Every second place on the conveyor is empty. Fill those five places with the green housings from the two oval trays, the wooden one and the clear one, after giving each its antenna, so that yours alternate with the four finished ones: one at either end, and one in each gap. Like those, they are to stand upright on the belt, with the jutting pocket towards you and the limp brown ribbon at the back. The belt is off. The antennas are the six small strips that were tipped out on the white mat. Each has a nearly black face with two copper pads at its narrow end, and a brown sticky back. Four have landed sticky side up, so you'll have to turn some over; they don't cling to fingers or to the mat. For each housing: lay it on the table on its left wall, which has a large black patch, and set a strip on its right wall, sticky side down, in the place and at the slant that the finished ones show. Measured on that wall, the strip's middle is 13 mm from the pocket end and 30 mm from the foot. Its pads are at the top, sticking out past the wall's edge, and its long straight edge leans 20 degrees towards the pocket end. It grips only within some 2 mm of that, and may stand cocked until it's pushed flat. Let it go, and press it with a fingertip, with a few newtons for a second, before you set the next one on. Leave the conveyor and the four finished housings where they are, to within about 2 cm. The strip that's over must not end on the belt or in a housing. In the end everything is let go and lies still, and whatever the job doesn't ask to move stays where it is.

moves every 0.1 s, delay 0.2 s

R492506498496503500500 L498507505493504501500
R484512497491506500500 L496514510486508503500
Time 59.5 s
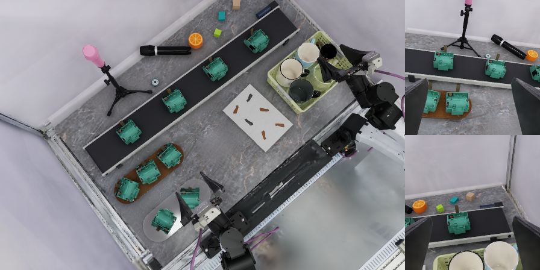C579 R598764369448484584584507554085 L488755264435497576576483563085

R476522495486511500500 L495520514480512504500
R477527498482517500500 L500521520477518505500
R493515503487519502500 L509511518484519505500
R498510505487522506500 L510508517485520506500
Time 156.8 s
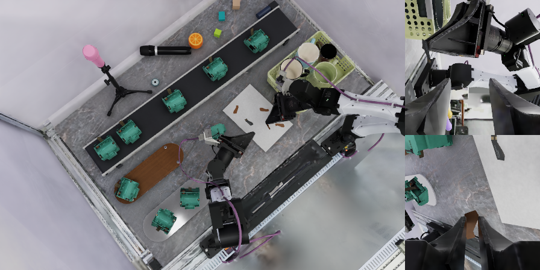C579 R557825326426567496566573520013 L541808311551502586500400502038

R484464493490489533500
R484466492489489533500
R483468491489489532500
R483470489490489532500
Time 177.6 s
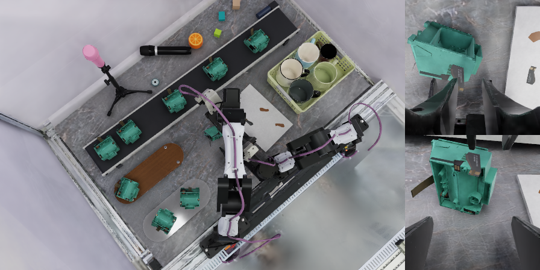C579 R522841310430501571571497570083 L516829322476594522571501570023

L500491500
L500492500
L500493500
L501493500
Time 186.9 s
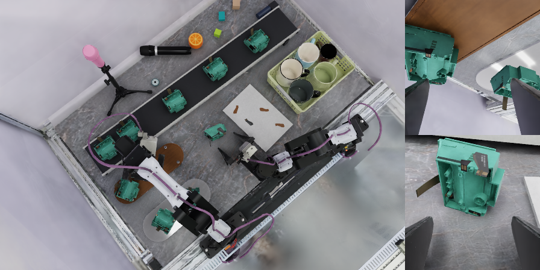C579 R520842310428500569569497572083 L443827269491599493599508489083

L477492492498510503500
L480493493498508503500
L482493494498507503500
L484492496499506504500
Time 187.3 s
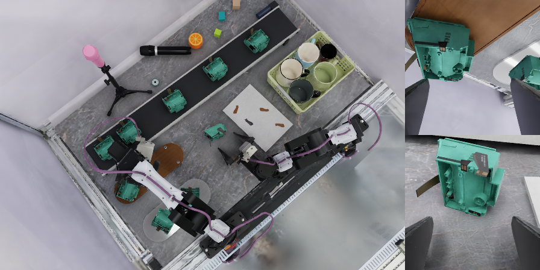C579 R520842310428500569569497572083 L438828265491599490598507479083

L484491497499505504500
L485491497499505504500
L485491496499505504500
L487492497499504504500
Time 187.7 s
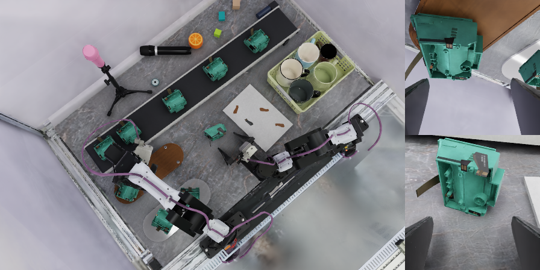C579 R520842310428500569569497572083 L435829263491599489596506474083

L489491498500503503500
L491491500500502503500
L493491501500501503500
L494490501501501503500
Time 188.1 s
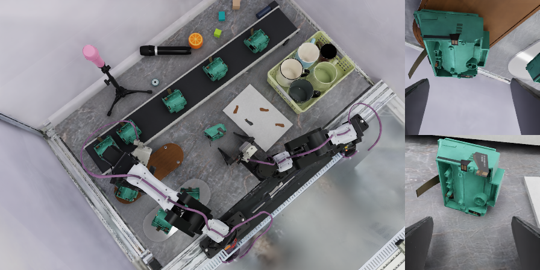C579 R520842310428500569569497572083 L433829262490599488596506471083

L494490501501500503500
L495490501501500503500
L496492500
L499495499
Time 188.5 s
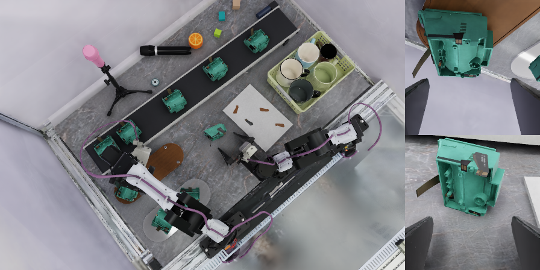C579 R520842310428500569569497572083 L432828262489599489595507471083

L500497499
L501497499
L501497500
L501497500
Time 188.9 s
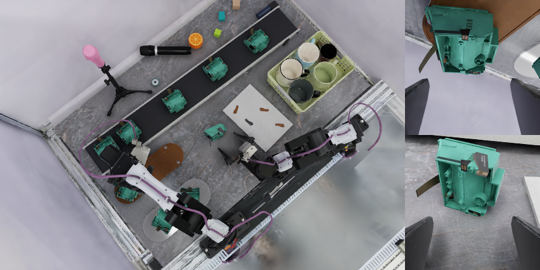C579 R520842310428500569569497572083 L431827262488599489595509471083

L500497500
L500497500
L500497500
L500497500
L500497500
L500497500
L500498500
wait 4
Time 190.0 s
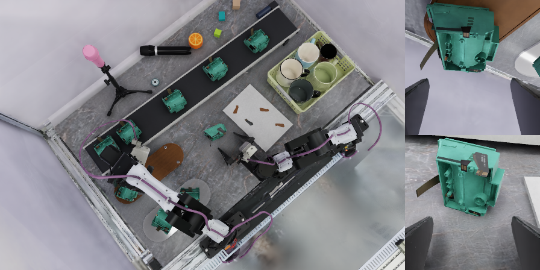C579 R520842310428500569569497572083 L431827262487599489595509471083

R496498501499499501500
R492496501499497502500
R487495504498497502500
R484495507498497502500
R484496508498498501500
R485498507
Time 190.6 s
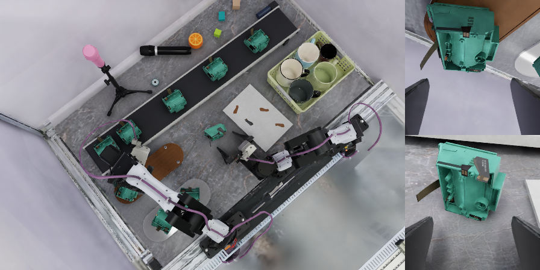C579 R518841311427500569569498573083 L431827262487599489595509471083

R488500505
R489501503500497499500
R492501503
R493502505500499498500
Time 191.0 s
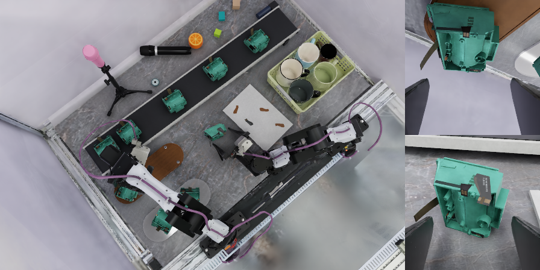C579 R515840314428499569569501572083 L431827262487599489595509471083

R494503506
R494503505500500498500
R496503502
R497503500
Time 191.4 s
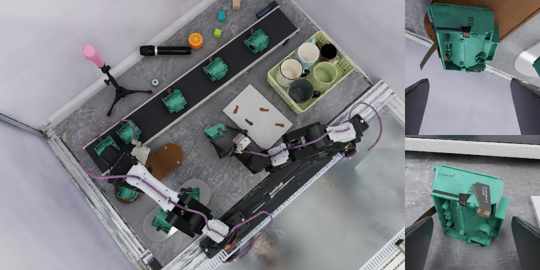C579 R513840316428499569569501572083 L431827262487599489595509471083

R498504498
R498504498
R498504498
R498504498
R499504498
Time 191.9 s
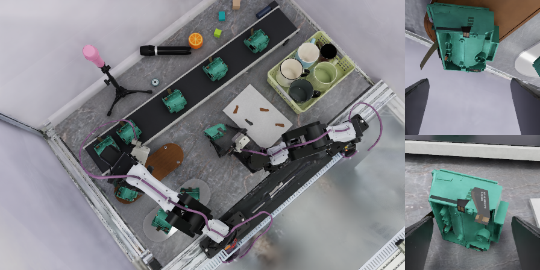C579 R512840317428499570570501572083 L431827262487599489595509471083

R499503499
hold
hold
hold
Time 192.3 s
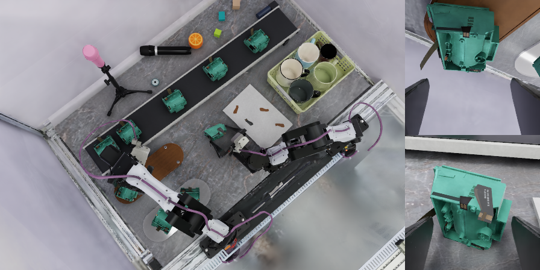C579 R512841317427500569569500573083 L431827262487599489595509471083

hold
hold
R500500500500500500462
R500500500500500500462
R500500500500500500472
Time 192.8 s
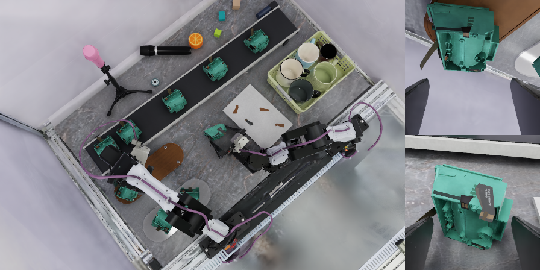C579 R512841317427501569569500573078 L431827262487599489595509471083

R500500500500500500476
R500500500500500500476
R500500500500500500476
R500492500
R500485500
R503474505496503501490
R506463509491506502490
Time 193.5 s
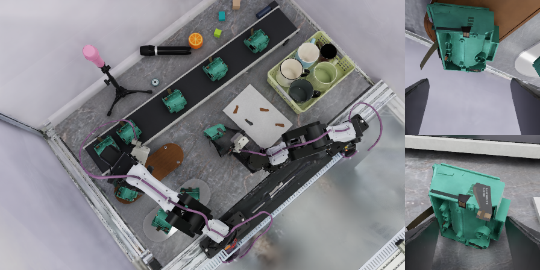C579 R512841317427501569569499573070 L431827262487599489595509471083

R513451521485510505490
R521446531481513506490
R530454543479516505490
R536467549478517503490
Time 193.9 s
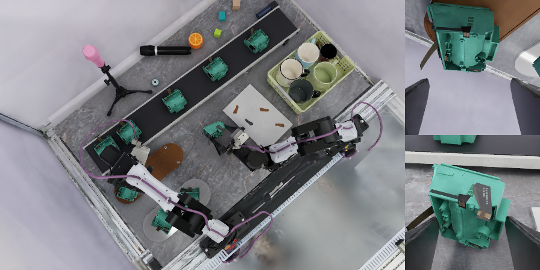C579 R511831318429505570570507571070 L431827262487599489595509471083

R538483548479516500490
R539494544481515497490
R535501535484511496490
R532500532484510497490
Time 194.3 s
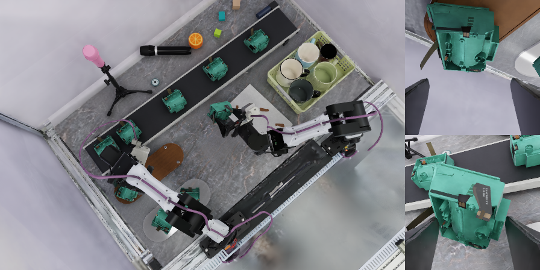C579 R517815333439515578578528555070 L431827262487599489595509471083

R530494532484510500490
R527489530484509502490
R525483532484510504490
R525482534484510505490
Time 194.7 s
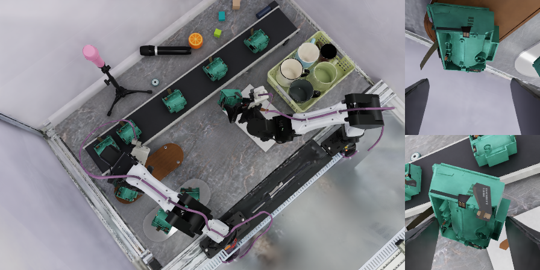C579 R526815344449529581585533541070 L431827262487599489595509471083

R524484531485509504490
R525486532485509504490
R525487532484509504490
R523487530485508504490
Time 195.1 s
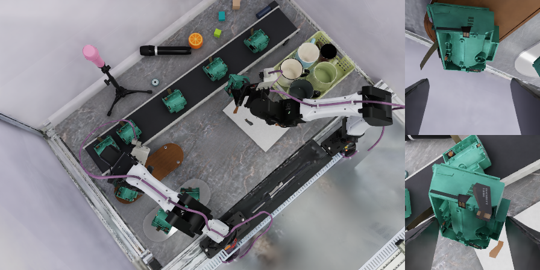C579 R533811355457540581587542526070 L431827262487599489595509471083

R524487531485509505490
R525487532485509505490
R523488529486508505490
R523488531485508505490
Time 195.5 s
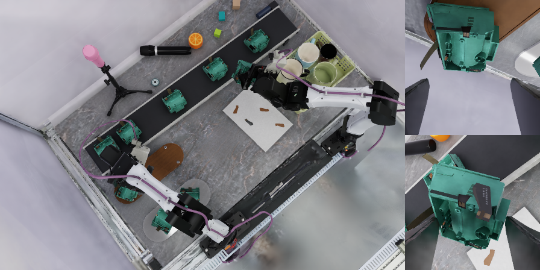C579 R540810367464552578588547509070 L431827262487599489595509471083

R523489531485508506490
R521489529486507505490
R521492530486507505490
R521495530485508505490
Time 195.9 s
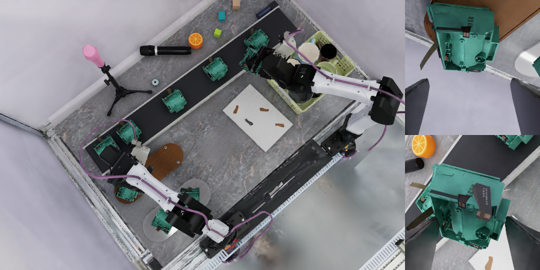C579 R548808380471563572585551490070 L431827262487599489595509471083

R518499529485507504490
R518506530484507503490
R519512531483507502490
R518513528484506502490
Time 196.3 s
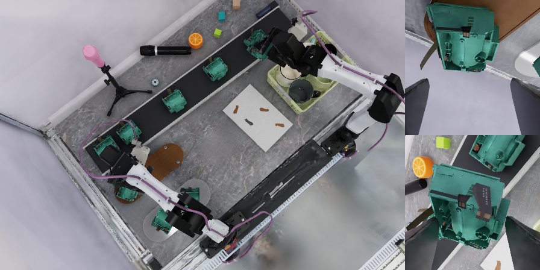C579 R554805390473570567581554477070 L431827262487599489595509471083

R518513529484507502490
R518512529484507503490
R516511527485507503490
R517516528484507503490
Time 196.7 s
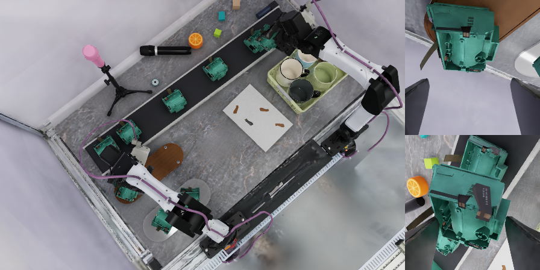C579 R561808401477579557576551460070 L431827262487599489595509471083

R518519528483508503490
R516519526484507503490
R516524525483507503490
R515527523482507503490
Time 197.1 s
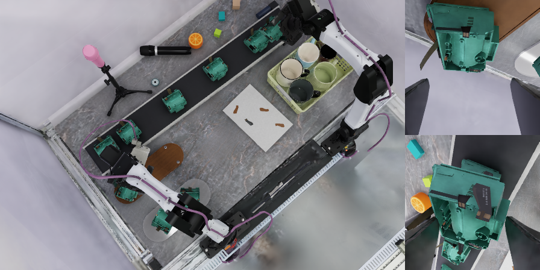C579 R566811412479586547570547446070 L431827262487599489595509471083

R514526521484507503490
R509531515485506503490
R507533508486506502490
R504530505488505502490
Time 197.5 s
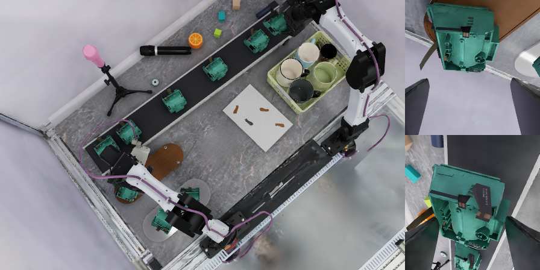C579 R571818421479591536563540434070 L431827262487599489595509471083

R501523504491504501490
R499520501495502501490
R499516500
R499515500
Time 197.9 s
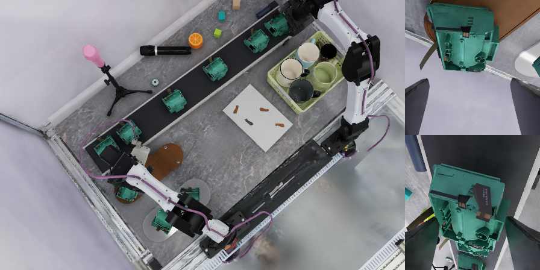C579 R573827424480594527558534426070 L431827262487599489595509471083

R500518500
R500519499
R500519499
R500520500
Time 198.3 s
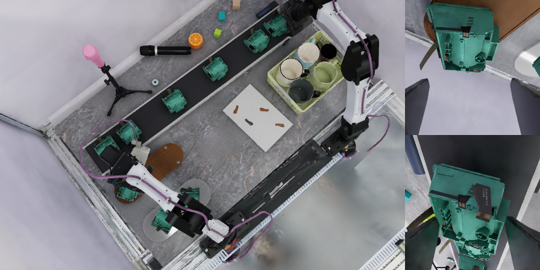C579 R573829424479594527557534425070 L431827262487599489595509471083

R500522500
R501521499
R501519498
R501515498
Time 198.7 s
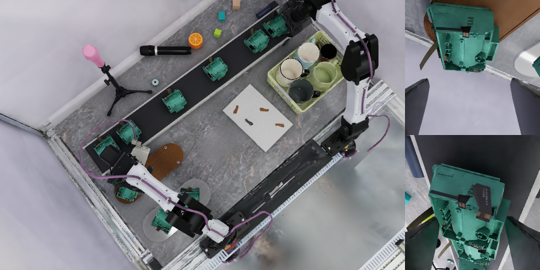C579 R572831425479594527557535426070 L431827262487599489595509471083

R501513498
R501513498
R502513497
R502512497
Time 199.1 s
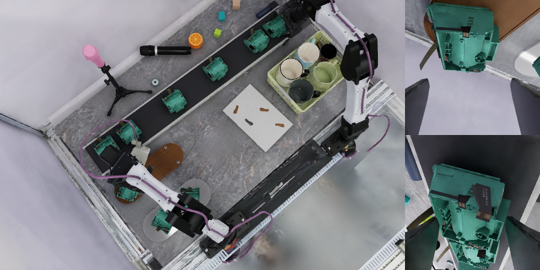C579 R572832425479594527557535426070 L431827262487599489595509471083

R501509498
R501506498
R501506499
R501506498
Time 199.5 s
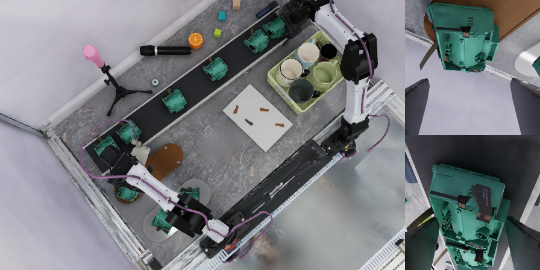C579 R572833425479594526557534425070 L431827262487599489595509471083

R501505498
R501505499
R501505499
R501505498
R501505499
R501505499
R501505499
R501505499499500499514
R501505499499500499514
R501505499499500499513
hold
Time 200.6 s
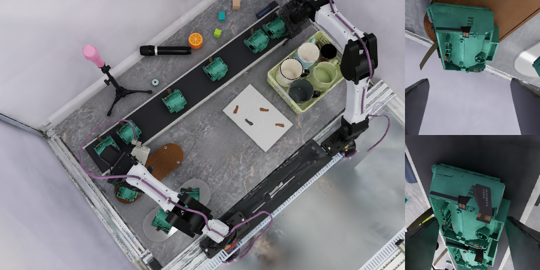C579 R572835424479594525557533425081 L431827262487599489595509471083

R500500500500500500500
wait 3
L500504501501502500500
L499508502501503500500
L498514502502505500500
L494516503503506502500
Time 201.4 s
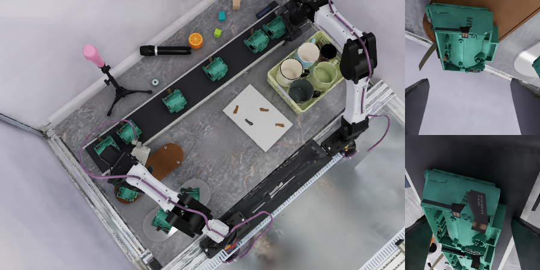C579 R572836424479595525557533425082 L432827262488599489595509471083

L492517504503506502500
L491514504503504503500
L490509506503503503500
L491509505503503503500
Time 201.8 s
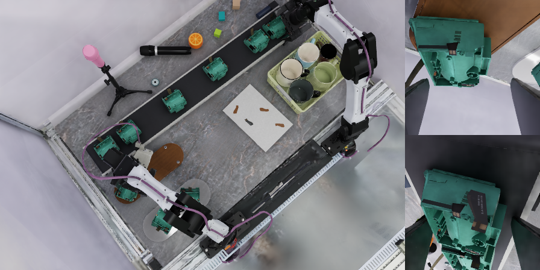C579 R572836424479595525557533425082 L433833261489599489594507468083

L493507504502503502500
L494509503501502501500
L494509503
L494511503
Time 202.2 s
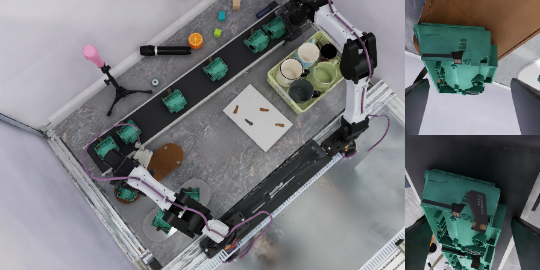C579 R572836424479595525557533425082 L431835261487599490594509467083

L495510502
L496507502
L496504502
L496503503
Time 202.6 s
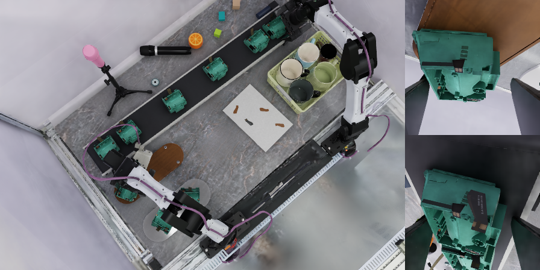C579 R572836424479595525557533425082 L431837261487599490594509467083

L496503502
L497502502
L498502501
hold
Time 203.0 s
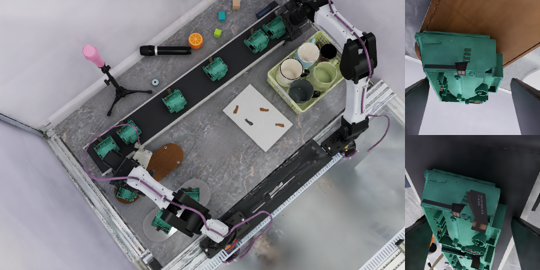C579 R572836424479595525557533425082 L430838261487599491594510467083

hold
hold
hold
hold
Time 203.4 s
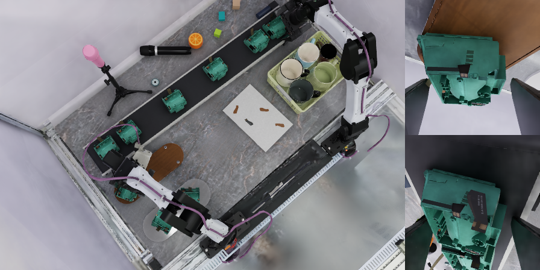C579 R572836424479595525557533425082 L430838262486599491593510466083

L501500500500500500462
L501500500500500500462
L500500500500500500472
L500500500500500501481
L500500500500500501481
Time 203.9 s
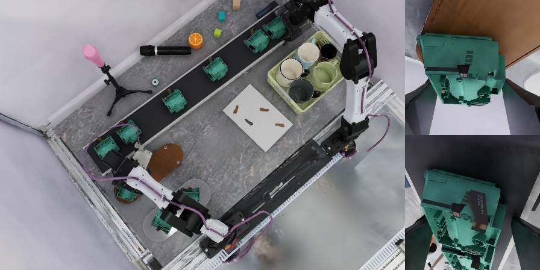C579 R572836424479595525557533425082 L430838262486599491593510466065

L500500500500500500481
L499491501502500503490
L498482502503500505490
R501490499 L498475502503500505490
R502480499 L498468502503500504490
R503463498 L499456503505499504490
R503447497501498500500 L500445505508498505490
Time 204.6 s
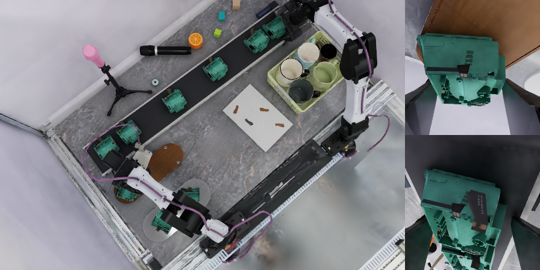C579 R572836424479595525557533425082 L430838262486599492593511466065

R502435495504490499500 L510443512515494506490
R502431492506483499500 L521446517521491505490
R502434483507476497500 L533457522525489504490
R501435476507473497500 L541469526527488502490
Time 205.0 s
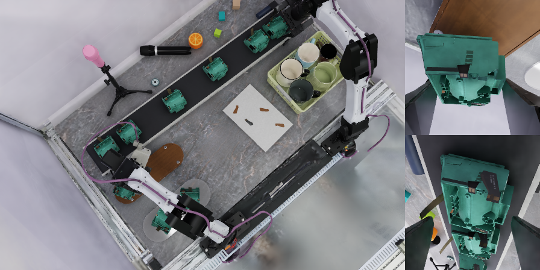C579 R572827425479594525559533426082 L430830264483599498593515468065

R499437469507470497460 L543479532528487501490
R496436464507469497460 L540481539529487503490
R493436458508468497460 L536481542531486504490
R491437454509468498482 L534480542532486505490
